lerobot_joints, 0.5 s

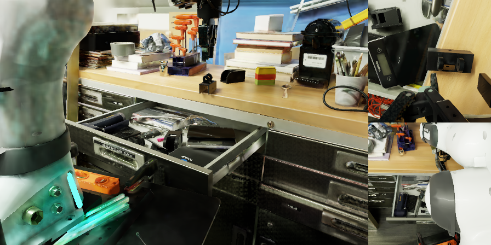R joints 6 13 -16 -112 3 124 74, 589 -96 460, -3 0 -100, 100 8 -3, 53. Camera -294 -398 584, 86 37 -35, 40 -92 0
{"j1.pos": 5.8, "j2.pos": 13.2, "j3.pos": -15.7, "j4.pos": -111.6, "j5.pos": 3.4, "j6.pos": 123.7, "j7.pos": 73.8, "grip.pos": 59}

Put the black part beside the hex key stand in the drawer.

{"j1.pos": 5.7, "j2.pos": 12.1, "j3.pos": -16.0, "j4.pos": -113.5, "j5.pos": 3.5, "j6.pos": 126.3, "j7.pos": 75.0, "grip.pos": 59}
